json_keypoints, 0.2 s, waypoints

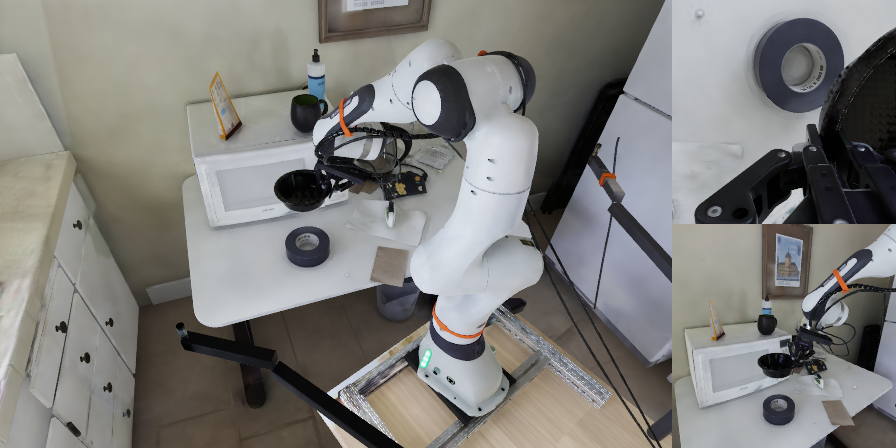R 557 -29 251, 21 20 -96, 70 65 29, 15. Camera -293 542 1059, 60 -42 -68, -58 -82 0
{"arm": {"points": [531.6, -53.6, 366.0, 544.4, -40.5, 246.1, 569.1, -17.7, 256.4]}}

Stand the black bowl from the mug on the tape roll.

{"arm": {"points": [522.4, -52.4, 323.4, 543.4, -34.1, 206.2, 557.5, -21.2, 212.5]}}
